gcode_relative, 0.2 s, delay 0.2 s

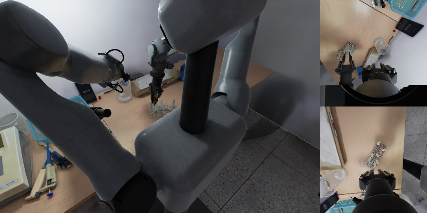R 379 -176 111, 2 18 -98, -99 15 1, 22. L 517 -113 250, 49 -59 -64, 87 35 35, 28. Camera -160 258 733, 54 -49 -69, -67 -74 0

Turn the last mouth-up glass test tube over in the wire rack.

T1 G91 G1 X1.6 Y0.1 Z-7.2 A-0.1 B-0.1 C0.0 S21.9
T2 G91 G1 X0.0 Y0.0 Z0.0 A0.0 B0.0 C0.0 S28.3
